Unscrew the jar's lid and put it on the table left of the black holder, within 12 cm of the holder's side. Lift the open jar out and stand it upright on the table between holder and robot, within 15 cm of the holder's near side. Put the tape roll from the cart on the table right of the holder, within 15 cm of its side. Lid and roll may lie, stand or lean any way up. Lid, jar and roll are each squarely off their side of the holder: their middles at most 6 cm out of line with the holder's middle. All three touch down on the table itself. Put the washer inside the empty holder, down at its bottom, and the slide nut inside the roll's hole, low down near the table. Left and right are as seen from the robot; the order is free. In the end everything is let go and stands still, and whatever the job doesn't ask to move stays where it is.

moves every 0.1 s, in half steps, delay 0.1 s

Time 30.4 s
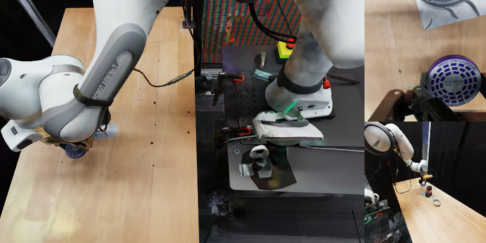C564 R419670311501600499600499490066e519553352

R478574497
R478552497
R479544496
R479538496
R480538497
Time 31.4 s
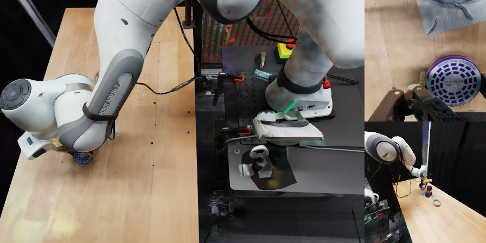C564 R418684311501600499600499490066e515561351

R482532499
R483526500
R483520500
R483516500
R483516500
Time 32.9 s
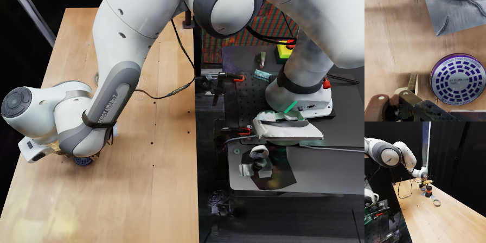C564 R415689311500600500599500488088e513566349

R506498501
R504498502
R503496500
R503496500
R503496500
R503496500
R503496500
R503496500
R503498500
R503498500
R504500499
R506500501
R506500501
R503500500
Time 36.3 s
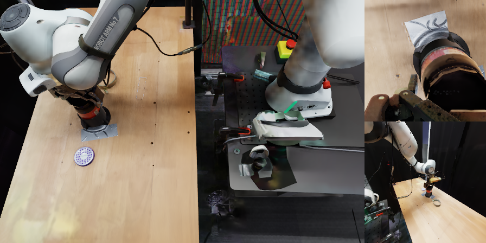C564 R421666347502600504599499486088e524545364

R492498489491496504460
R492498489491496504460
R490498490491496504460
R493498490492496503460
R494500492494496502460
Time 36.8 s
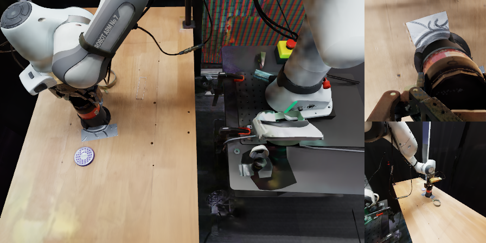C564 R421666348501600503599499487072e525545365

R494500492494498502460
R494500492496498501460
R495500494
R495500494
R495500494
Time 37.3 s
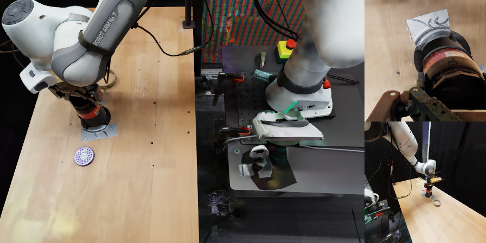C564 R421666347501600500599499488072e525544365

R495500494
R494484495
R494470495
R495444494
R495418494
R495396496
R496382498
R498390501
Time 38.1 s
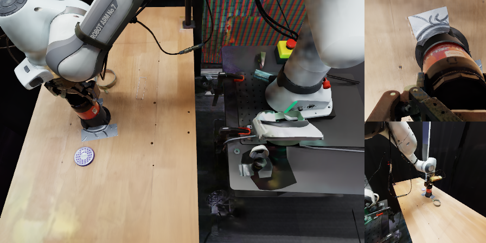C564 R420661346500600499599500488072e526543365

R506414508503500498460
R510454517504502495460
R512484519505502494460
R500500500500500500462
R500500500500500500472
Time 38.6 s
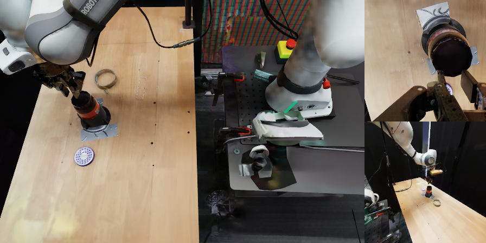C564 R418645344497600498599503488023e532537364

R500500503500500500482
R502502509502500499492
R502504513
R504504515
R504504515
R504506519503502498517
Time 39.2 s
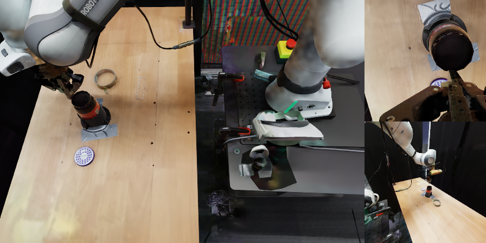C564 R418645342496600497599503489000e532537364

R506508521505502496517
R508512521505502496530
R510514520505502496521
R511514522505500494530
R510514523506500495521
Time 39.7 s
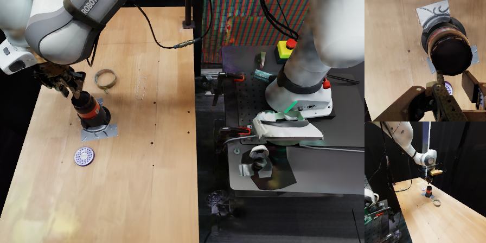C564 R419645344497600497599503488034e532537365

R508516524506500495530
R510518523508500494521
R510524523507500492530
R508528524507500492520
R508544524508500494515
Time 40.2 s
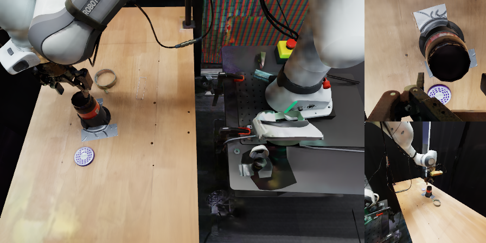C564 R420647345498600498599501488077e531537365

R507556522508500494506
R504566519508500497500
R499566516506500498500
R495556514507500500500
R494546512507500500500
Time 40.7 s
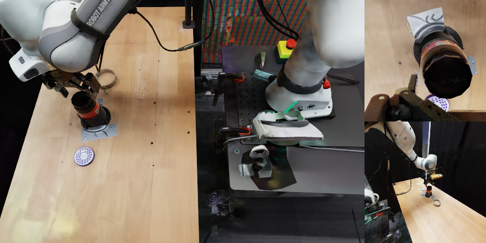C564 R421656347501600498599499488088e529540366

R494538512508500501500
R494534512508500501500
R494532512508500501500
R494526512507500500500
R494526512507502500500
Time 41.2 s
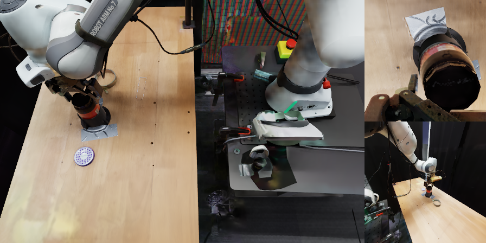C564 R421661347501600498599499488088e527542366

R494526512508502501500
R494528512508502501500
R494524512508500501500
R496520511507502500500
R496514511507502500500
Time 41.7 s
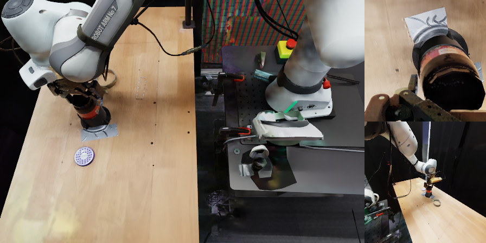C564 R421664347501600498599499488088e526543366

R494512512508502501500
R494510512508502501500
R494510512508502501500
R496510508507502500500
R495506504
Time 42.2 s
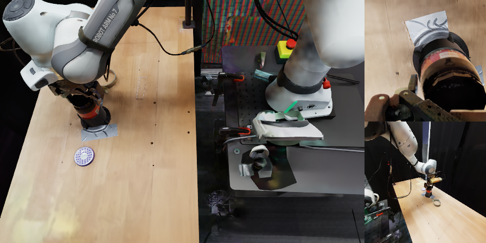C564 R421665348501600499599499488088e526544366

R496504501
R494500502
R494498502
R496498501
hold
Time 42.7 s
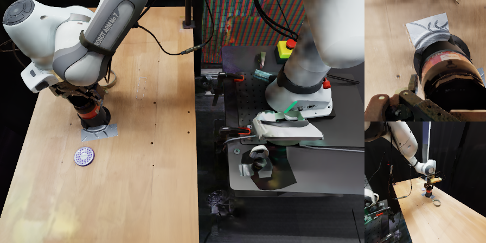C564 R421666348501600501599500488088e525544365

hold
hold
hold
hold
hold
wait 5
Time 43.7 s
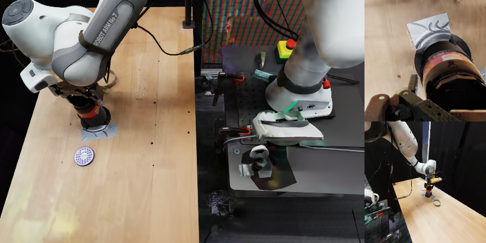C564 R421666348501600501599499487088e525545365

hold
R499498496
R498498491497498500500
R499498488
R499498486496498501500
R499500488
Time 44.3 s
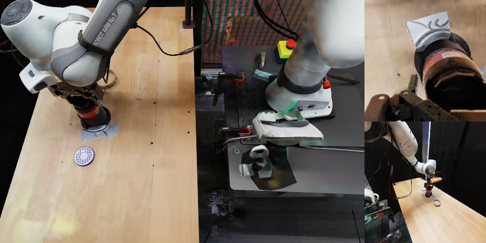C564 R421666348501600501599499488088e525545365

R500500493
R499502496496500501460
R500502497496500501460
R500502497496500501460
R500502497496500501460
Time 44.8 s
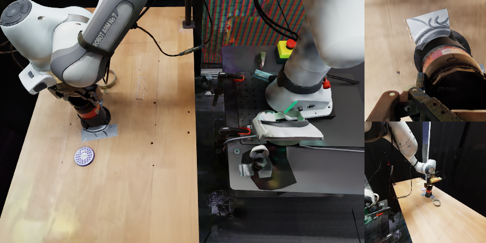C564 R420665347501600501599499488073e525545365

R500502497497500500460
R500502497497500500460
R500502497498500501460
hold
hold
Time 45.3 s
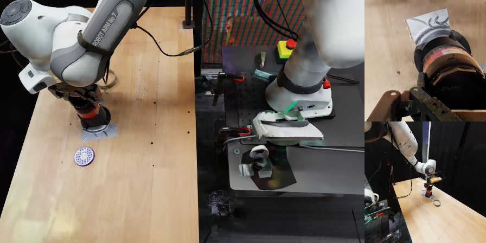C564 R420665347501600500599499488072e525544365

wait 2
R500484497
R500466497
R500444497
R500420500
R500398500
R500380500
R501380502
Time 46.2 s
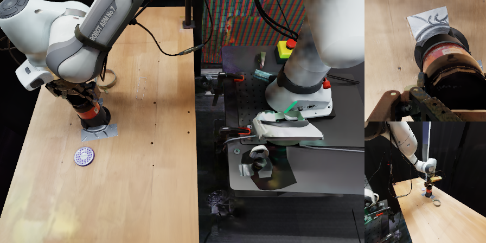C564 R420661346501600499599499488072e526543365

R502386503
R502414503
R502438506
R503456508
R503464508
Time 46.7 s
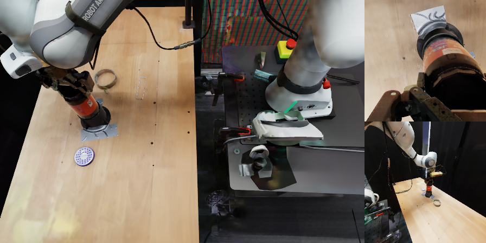C564 R420650346500600499599500488072e530538365

R503466508
R503466508
R503466508
R502472506
R501482504
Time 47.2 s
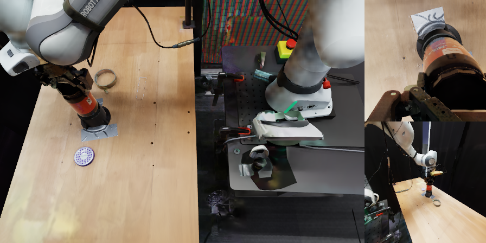C564 R420647346500600499599499488072e531538365

R501494502
R501504502
R500508500
R500508500
R500508500
R500508500
R500508500
R497506500
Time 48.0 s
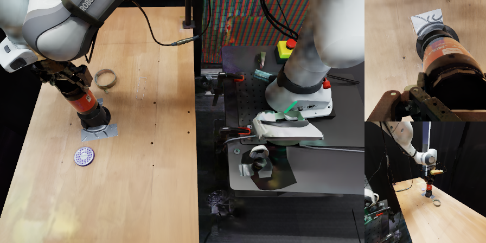C564 R421645346501600500599499488072e532537364

R496504501
R496502501
R496500501
R496500501
R496500501
R513500498
R530498497
R559498496
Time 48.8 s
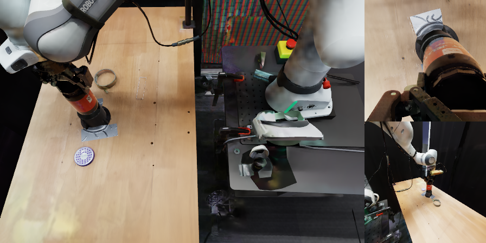C564 R421646346501600500599499488072e532536364

R584494495
R601486494
R612482496
R616480498
R618482497
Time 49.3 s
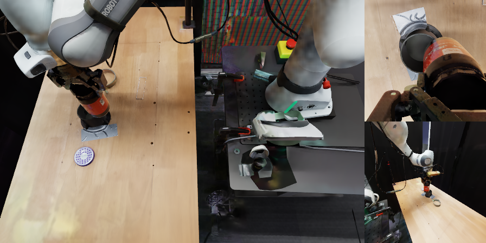C564 R432647345501600500599499489072e538531363

R615496496
R610508497
R589534498
R570552500
R546542501
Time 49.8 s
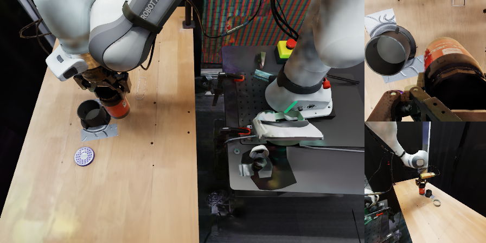C564 R448650344501600500599499489072e548524362

R528542501
R514538502
R504540502
R502536503
R501534504
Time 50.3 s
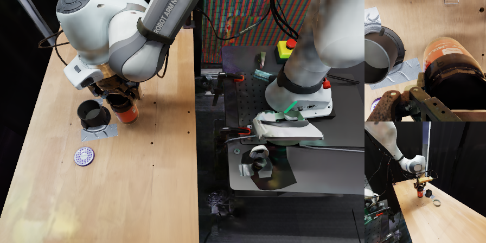C564 R452658343501600499599499489072e547525362

R501530504
R501524504
R501522504
R501516504
R502514503
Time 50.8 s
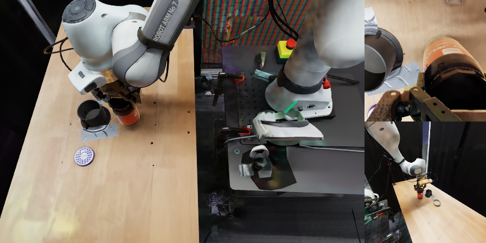C564 R452664343501600499599499489072e544527363

R502516503
R501516502
R501512502
R501508502
hold
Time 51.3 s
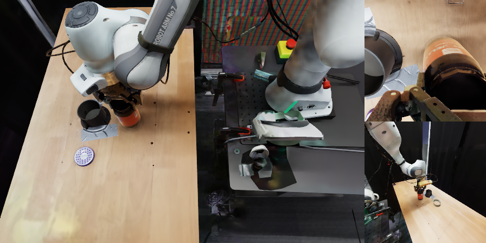C564 R452666344501600499599499489072e543528363

hold
R503502500501500502517
R503502500500500500517
R506502501500500500517
R507502500500500500510
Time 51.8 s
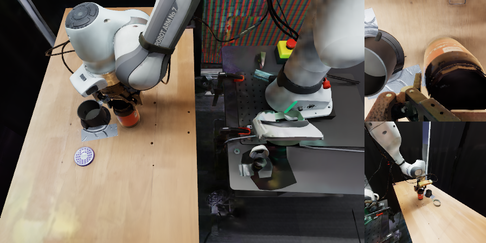C564 R451666344500600500599500488083e542528363

R508502501
R508502501
R508502501
R506500501
hold
